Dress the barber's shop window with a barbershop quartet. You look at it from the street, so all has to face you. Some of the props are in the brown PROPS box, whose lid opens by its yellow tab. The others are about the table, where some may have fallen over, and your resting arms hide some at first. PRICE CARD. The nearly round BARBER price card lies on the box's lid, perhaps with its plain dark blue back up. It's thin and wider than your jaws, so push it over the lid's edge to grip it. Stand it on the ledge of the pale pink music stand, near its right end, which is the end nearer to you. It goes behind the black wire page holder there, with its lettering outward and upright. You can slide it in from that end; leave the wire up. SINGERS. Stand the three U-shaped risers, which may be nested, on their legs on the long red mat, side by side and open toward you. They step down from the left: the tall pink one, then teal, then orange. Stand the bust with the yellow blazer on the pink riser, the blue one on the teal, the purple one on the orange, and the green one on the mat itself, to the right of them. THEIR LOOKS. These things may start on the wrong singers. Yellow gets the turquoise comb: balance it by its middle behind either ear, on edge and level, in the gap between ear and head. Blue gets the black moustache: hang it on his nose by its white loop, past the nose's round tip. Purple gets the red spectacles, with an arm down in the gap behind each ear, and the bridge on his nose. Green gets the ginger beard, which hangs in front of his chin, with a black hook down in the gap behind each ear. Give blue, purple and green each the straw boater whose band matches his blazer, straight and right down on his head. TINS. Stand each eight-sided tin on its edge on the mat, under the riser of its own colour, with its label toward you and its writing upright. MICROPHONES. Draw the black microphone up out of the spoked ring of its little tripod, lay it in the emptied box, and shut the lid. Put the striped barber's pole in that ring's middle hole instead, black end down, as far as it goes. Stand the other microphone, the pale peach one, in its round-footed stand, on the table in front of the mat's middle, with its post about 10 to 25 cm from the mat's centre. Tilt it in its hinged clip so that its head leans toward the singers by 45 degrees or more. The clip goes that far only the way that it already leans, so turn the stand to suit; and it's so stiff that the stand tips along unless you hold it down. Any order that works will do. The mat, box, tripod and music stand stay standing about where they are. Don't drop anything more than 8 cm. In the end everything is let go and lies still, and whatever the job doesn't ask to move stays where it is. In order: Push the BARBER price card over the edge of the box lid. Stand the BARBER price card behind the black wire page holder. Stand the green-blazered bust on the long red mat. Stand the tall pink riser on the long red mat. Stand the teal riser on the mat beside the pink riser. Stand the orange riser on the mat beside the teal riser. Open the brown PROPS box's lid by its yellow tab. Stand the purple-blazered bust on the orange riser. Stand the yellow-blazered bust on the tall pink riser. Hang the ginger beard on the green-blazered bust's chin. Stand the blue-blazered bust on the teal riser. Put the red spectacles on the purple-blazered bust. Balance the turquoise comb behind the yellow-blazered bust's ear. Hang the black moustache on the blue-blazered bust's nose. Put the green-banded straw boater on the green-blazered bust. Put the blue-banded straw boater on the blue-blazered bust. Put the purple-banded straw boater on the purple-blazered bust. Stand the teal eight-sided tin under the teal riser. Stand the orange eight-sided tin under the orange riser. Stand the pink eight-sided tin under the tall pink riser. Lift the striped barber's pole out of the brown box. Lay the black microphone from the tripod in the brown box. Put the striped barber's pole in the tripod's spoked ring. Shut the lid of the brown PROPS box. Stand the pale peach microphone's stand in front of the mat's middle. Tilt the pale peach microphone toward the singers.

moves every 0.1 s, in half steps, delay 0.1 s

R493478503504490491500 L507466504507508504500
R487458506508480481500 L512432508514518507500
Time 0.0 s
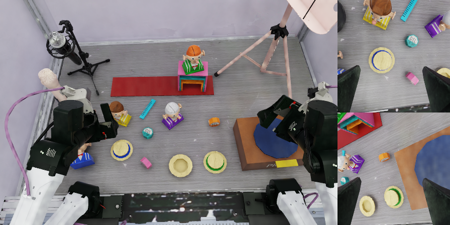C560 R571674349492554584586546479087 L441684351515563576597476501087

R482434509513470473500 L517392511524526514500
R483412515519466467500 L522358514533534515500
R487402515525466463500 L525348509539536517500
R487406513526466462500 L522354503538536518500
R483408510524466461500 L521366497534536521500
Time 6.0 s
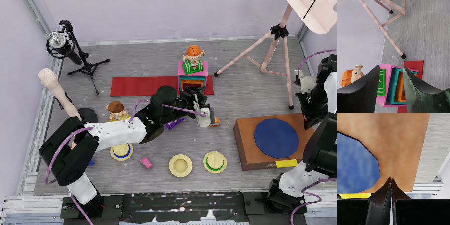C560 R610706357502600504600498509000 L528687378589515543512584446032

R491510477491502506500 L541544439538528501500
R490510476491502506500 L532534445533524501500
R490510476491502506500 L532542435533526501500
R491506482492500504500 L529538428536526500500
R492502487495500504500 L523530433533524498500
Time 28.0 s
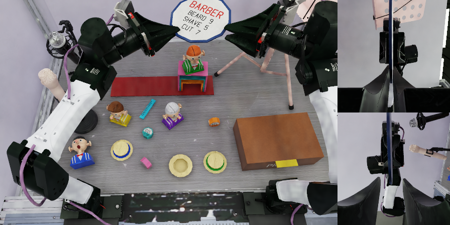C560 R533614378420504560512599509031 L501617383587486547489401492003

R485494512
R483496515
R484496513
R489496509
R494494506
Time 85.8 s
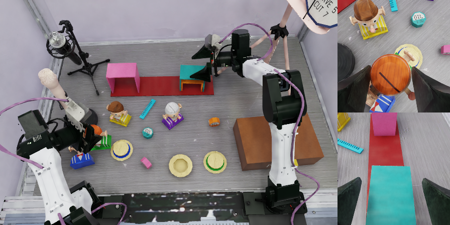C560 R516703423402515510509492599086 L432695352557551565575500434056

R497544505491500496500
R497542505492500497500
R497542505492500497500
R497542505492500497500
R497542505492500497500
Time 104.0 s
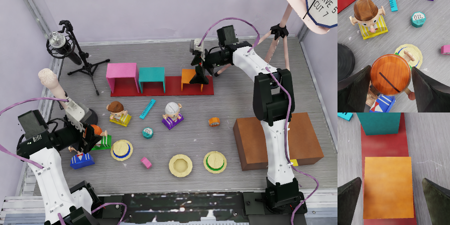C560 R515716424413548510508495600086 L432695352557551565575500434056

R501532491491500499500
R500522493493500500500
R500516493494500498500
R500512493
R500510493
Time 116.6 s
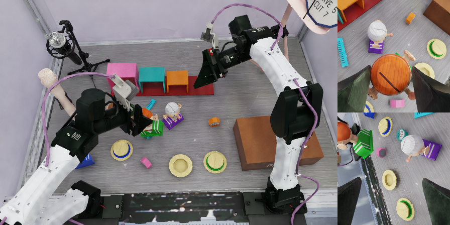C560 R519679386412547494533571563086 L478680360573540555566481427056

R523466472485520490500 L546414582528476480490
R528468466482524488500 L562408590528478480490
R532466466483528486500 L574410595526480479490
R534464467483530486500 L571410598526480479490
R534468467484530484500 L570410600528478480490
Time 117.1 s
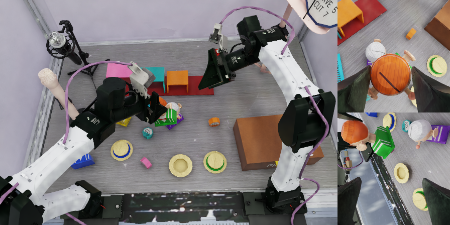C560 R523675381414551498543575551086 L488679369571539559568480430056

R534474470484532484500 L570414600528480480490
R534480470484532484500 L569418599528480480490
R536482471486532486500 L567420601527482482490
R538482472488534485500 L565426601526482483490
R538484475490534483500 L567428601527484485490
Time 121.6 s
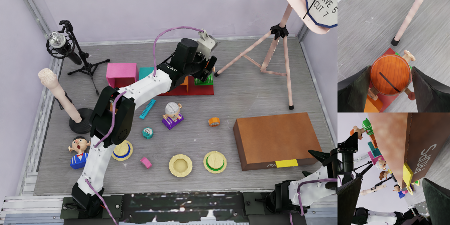C560 R605709325469543584500589454086 L529703422563545563570502429056

R505528496 L499508497
R502526497 L499508497
R502524497 L501508498
R502524497 L499508497
R502522497 L498508499
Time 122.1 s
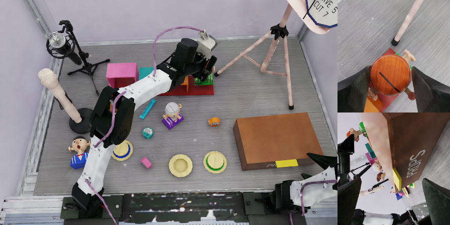C560 R606713325469543585501589455086 L529703422563545563570502429056

R501518496 L498508499
R501512496 L498508499
R501508496 L501508498
R499504497 L501508498
R499504497 L498508499
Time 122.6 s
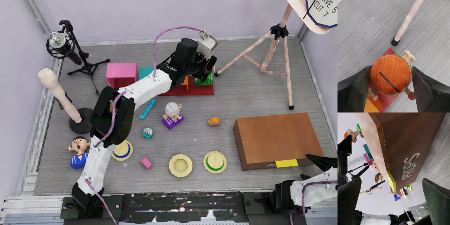C560 R606715325469544585502589455086 L529703422563545563570502429056

L498508499
L498508499
L501508498
L498508499
L498506499
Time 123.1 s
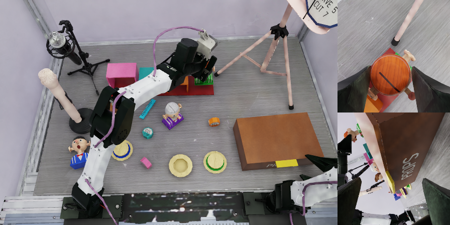C560 R606716324469543585502589455086 L529703422563545563570502429056

L500506500
L500506500
R503496499 L500506500
R503496499 L500506500
R503496499 L500504500
R503496499 L500504500
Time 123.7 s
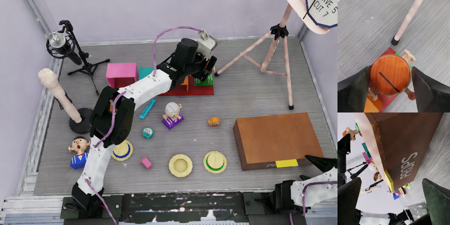C560 R606716324468544584503589455086 L529703422563546563570502429056

L500504500
L500504500
L500504500
L500504500
L500504500
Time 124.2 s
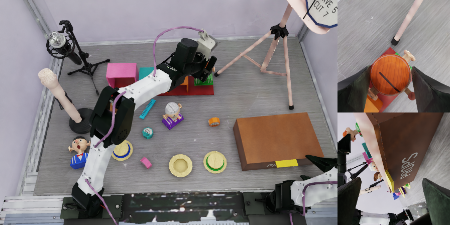C560 R606716324468543584502589455086 L529703422563546563570502429056

L500504500
L500504500
L500504500
L500504500
L500504500
L500516500497500501490
L501528498496500502490
L503540499495500504490
L503548499492500504490
L501552498492500504490
L500550500492500504490
L501544498493500503490
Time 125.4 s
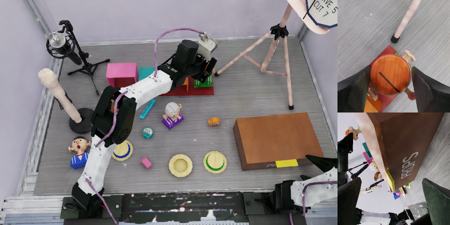C560 R606716324468543584502589455086 L529707422562548562570502429056

L501538498493500503490
L501540498493500503490
L501542498493500503490
L501542498493500503490
L502536497
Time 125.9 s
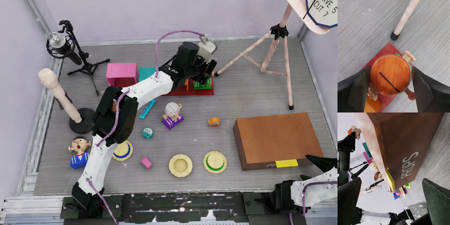C560 R606716324468543584502589455086 L529710422561550561570502429056

L502530497
L502524497
L501524498
L501524498
L501522498
L501518498
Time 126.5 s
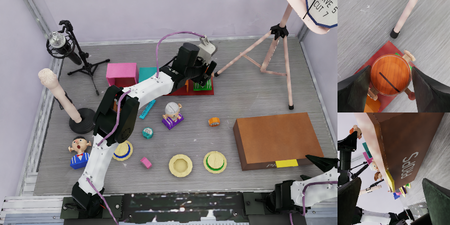C560 R606716324468543584502589455086 L529712422561551561570501429056

L501508498
hold
hold
hold
R492502509500500500460 L500500500500502500532
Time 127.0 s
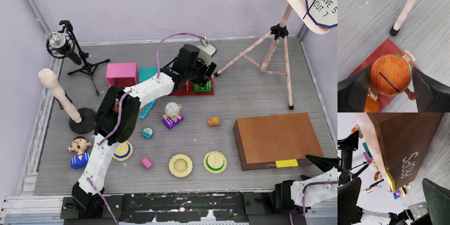C560 R606716324468543584502589455086 L529713422561552561570501429056

R484502516498500499460 L500500500500502500532
R477504523498500499466 L500500500500502500530
R471506529499502497494 L499506494
R474506528 L497482491495502504500
R478506529502506497500 L495452489495500504500
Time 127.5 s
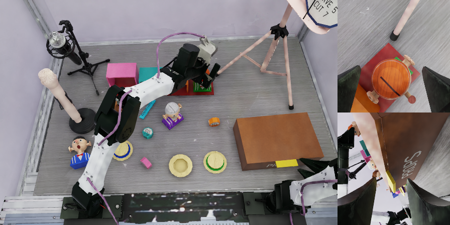C560 R602716326466545582504588453043 L530712423562549561570501429086

R485506526504506498500 L494438491495500504500
R493504522504506498500 L479414481501492503500
R500502514504508498500 L462404467503486502500
R504502512504508498500 L450406459505482503500
R501492513504508498500 L435422449506472506500
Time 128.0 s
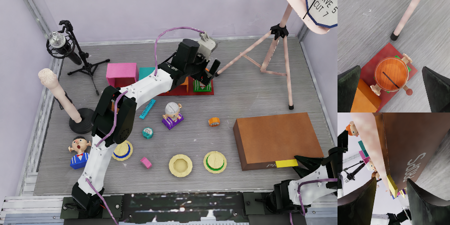C560 R600717328466546582504588452043 L527702420560549563572501431086

R497482515501508498500 L429448440504464508500
R496478514501508498500 L432478440502464508500
R492470516500508500500 L430486439503456509500
R488462518501508503500 L429480445507448507500
R482444527497510505500 L425480440508440503500
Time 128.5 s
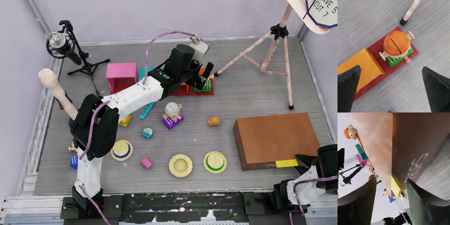C560 R600714329470550581508586450043 L517696410547550572582506443086

R481428533493512503500 L424478437509438501500
R479412539491514506500 L423486436508438496500
R477402542491516511500 L421498435508438491500
R481420535496516517500 L431502452506448492500
R481426535497518519500 L434512451506456487500
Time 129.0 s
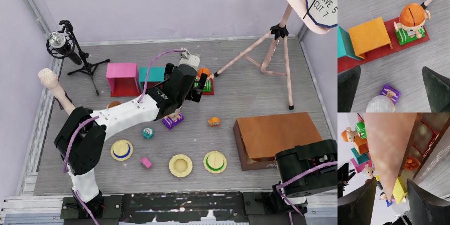C560 R598703333476559577516581443043 L507696396525548584595507468086

R480430537494518520500 L437518450505462482500
R481434535494516516500 L438524449504468483500
R488430543494514508500 L449518451504476479500
R493436546492516509500 L459512461507482476500
R498440557488516507500 L467508473507486483500
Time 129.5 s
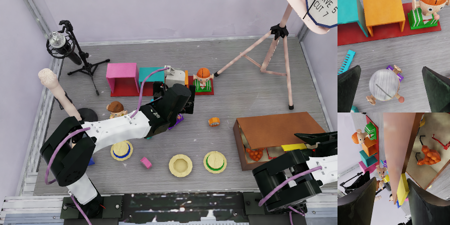C560 R594692338478562575511578438043 L498701386516546587599497484086

R505444564487518501500 L478500486505488489500
R514448577488520497500 L491492499505490496500
R521450587487522494500 L491494499503492499500
R526454597487522491500 L488498497502492504500
R531456608488524489500 L486500496502492504500
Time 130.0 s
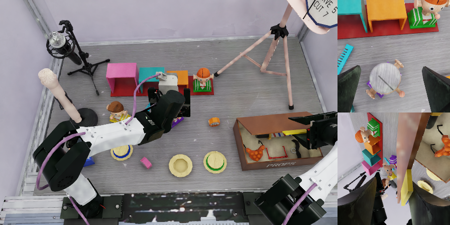C560 R588682349478571566510569429043 L497702384516543589599490487086

R532464613488522489500 L488500497501494506500
R535472620489522491500 L488502497
R535480620493520488500 L489502498
R534486614496518488500 L492504497
R532482596503516485500 L495506497
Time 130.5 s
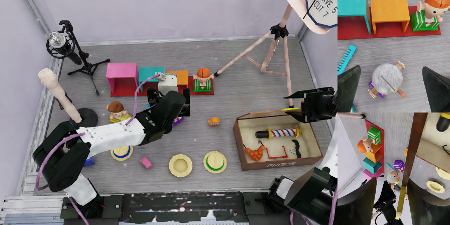C560 R588680365479582554508556418043 L496701384513541590599491489086

R530484588504514486500 L496508495
R529488579507512486500 L498508496
R525488574509510487500 L499506497
R524490569511508488500
R523490563511508488500
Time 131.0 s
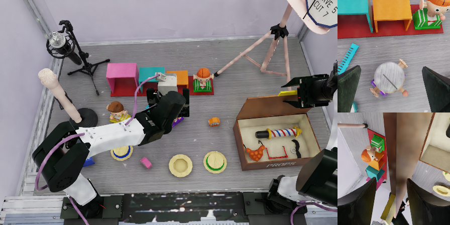C560 R589681374482585549507551414043 L495701384513542590599492490086

R521490558512508489500
R520490557512506489500
R520490557511506491500
R519488558511506491500
R518488553511506491500
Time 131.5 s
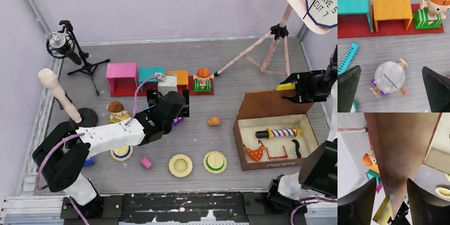C560 R589682377483586547506549413043 L495702384513542590599492490086

R519488544514506490500
R518486538514506490500
R517486536516504491500
R517486536516504491500
R517486536516504491500
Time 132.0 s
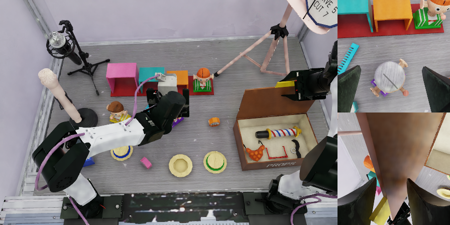C560 R589682379484587547506548412043 L495702384513542590599492490086

R515486534516504491500
R513488531513502492500
R510490524511502495500
R507492514507500497500
R504496508
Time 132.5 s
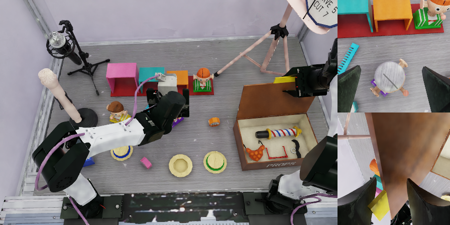C560 R591680383488585552507553415043 L495702384513542590599492490086

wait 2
R499502494
R499502494
R499502494
R499502494
R498502496
R498502496
R498502496
R499502494
R498502496
R498502496
R498502496
R501502496
hold
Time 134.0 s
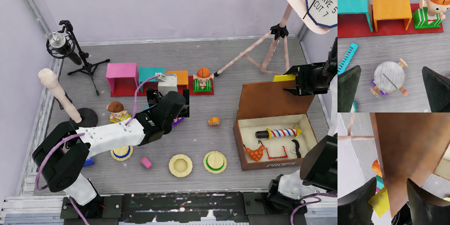C560 R591680384488584552507553416043 L495702384513543590599492489086

hold
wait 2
L500522500497500505500
L503540499494500508500
L503550499491500511500
L501556498489500512500
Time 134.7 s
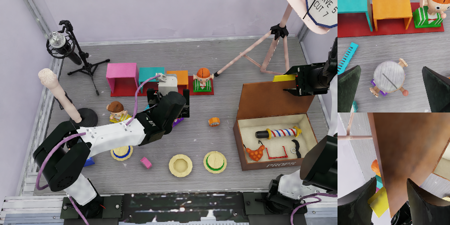C560 R591680383488584552507553416043 L495704384512544589599494489086

L498548499492500512500
L498538499494500508500
L497534501494500508500
L498532499496500507500
L497530501496500507500
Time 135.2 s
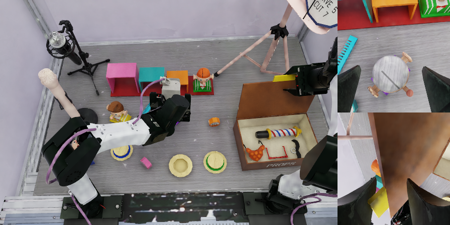C560 R591680383488584552507553416043 L495711383510548587599498489086

L498528499496500507500
L499528502496500507500
L499524502497500505500
L500518500
L499512502
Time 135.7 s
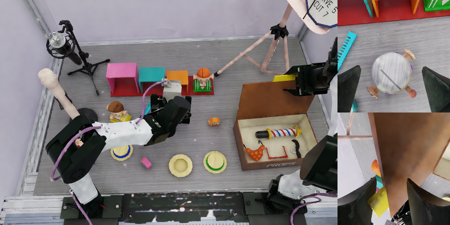C560 R591680383488584552507553416043 L495714383509550586599501489086

L499508502
L499508502
L499508502
L499508502
L499508502
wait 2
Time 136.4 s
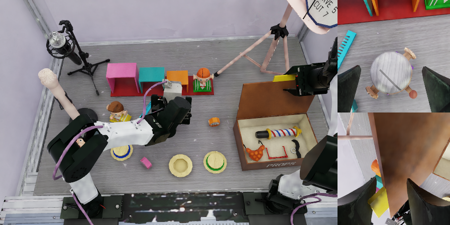C560 R591680383488584552507553416043 L495715383509551586599501489086

hold
hold
R498500499500500500540 L499498502500500500460
R498500499500500500540 L499498502500500500460
R499500502500500500533 L499498502500500500460
R499498504503500499506 L500498500500500500460
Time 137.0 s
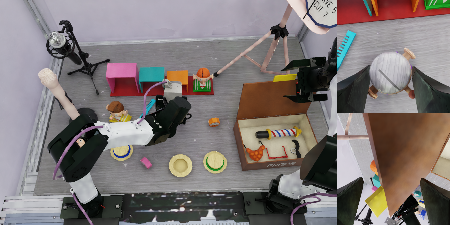C560 R591681383487585551507552415083 L495715383509551586599501489056

R501498506 L500498500500500500460
R502498504 L500498500500500500460
R502498504
R501498506
R505472489
R509448472
R512434465
R502430446506488492500 L500482500502500497490
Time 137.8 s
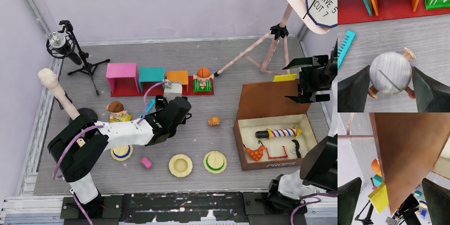C560 R593676382489584553507553416086 L495715383509551586599501489056

R488438432507474486500 L502464501506500492490
R477452427508464481500 L503438514508506488490
R477460429511460481500 L504412527511510483490
R480470443509464482500 L505398535514512483490
R482480452508466484500 L512380551518516481490
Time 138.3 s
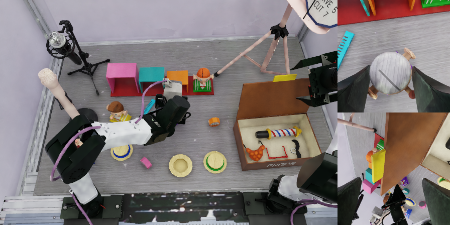C560 R593667372491582556525556422086 L495712384513551585599500485056

R483484457508468484500 L525372560518524481490
R483486457508468484500 L539362567518530481490
R486490467506474487500 L538374554518524481490
R485494466506474487500 L544372549518526481490
R485500466506474487500 L548374544517530482490
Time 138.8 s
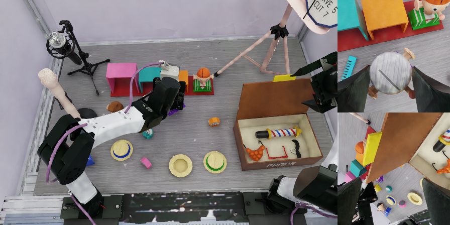C560 R592664367492580559544556430086 L497701393526549584596495473056

R485502461507472486500 L550366551517534482490
R485506466504476491500 L540380548518526483490
R486510467502476489500 L546388546517528485490
R485516468503474488500 L554404541515530488490
R486520464503472485500 L563400547514536490490
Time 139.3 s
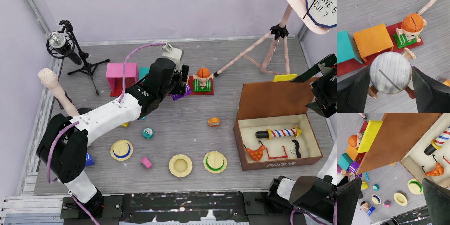C560 R592663363493578562557554438086 L502688399539544581591492460056

R486516471504476491500 L551406539515528488490
R487514469507472486500 L548406551517532490490
R488522468508468481500 L546412560519540493490
R488524471506472484500 L542422559518536495490
R489522473508470481500 L514450562517532499490
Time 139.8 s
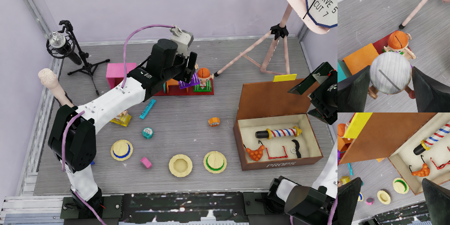C560 R591666356493577563572548449086 L511680410555543572581493442056

R493522478511470481500 L489474553517528504490
R493528481511470481500 L480482552518526505490
R495534479511466476500 L468488558518520505490
R495536479514462471500 L462486556519518503490
R496544478518458466500 L473480547519516501490
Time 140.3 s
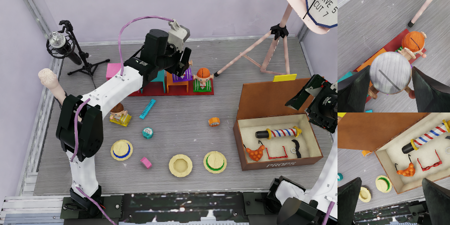C560 R590670351493576565585539464086 L504689418558549565575499434056

R497550479517458463500 L483480539517514499490
R498554482518456462500 L502480530514512497490
R499556487518456462500 L514484522512510496490
R501540498514466471500 L519474518512508493490
R502536501514470476500 L517460518514506490490
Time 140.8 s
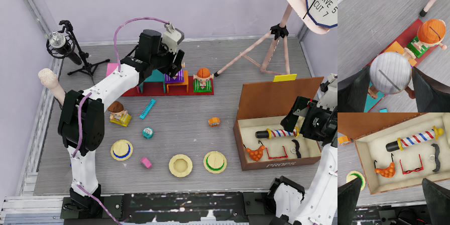C560 R589680345495573569596522484086 L499695421558552562573501431056

R501530506513472477500 L518448517515506488490
R502540504511474481500 L516444516517506490490
R499536502509476482500 L515444517517506490490
R498526506510480485500 L515444517517506490490
R497522508509482489500 L515444517517504490490
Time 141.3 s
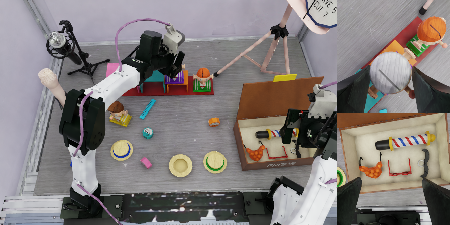C560 R590686343497570571600507498086 L500696421559552561571501430056

R496522507508484491500 L512448518517502490490
R496522507507486493500 L509456516513500492490
R496522507507486493500 L503470509508500496490
R496520507508488496500 L499482504
R494516508507490497500 L497492501
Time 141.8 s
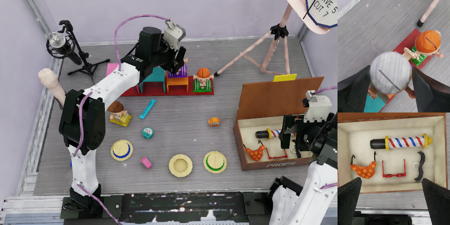C560 R590689342497569573600500504086 L502690423562546563570503429056

R494510508504492501500 L494500498
R493506510506492502500 L495500497
R494506508505494503500 L495502497
R493506507504494505500 L498502496
R493506507504494505500 L498502496
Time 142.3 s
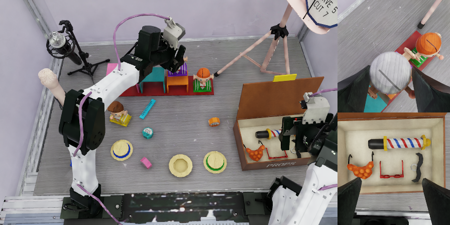C560 R591690343497568574600498506086 L502690424562545564570503429056

R491506506502496504500 L498502496
R494504506 L498502496
R496502502 L498502496
L498502496
L498502496
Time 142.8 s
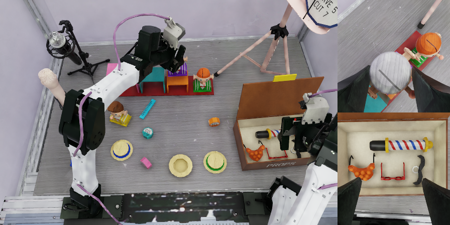C560 R590691343495567574600499508086 L502690424562545564570503429056

L498502496
L498502496
L498502496
L498500496
hold
